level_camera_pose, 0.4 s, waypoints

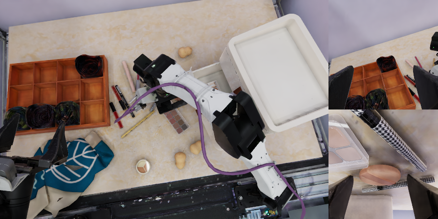R 53 751 245, 17 98 5, -34 1 94, 80. L -272 446 76, 15 -13 98, 98 15 -13, 89. Camera 764, 0 97 23, 100 0 0
R513688311517598505466501594080 L432612269515487598598515487089

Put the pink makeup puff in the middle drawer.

R513688311516598506467500594077 L432611269
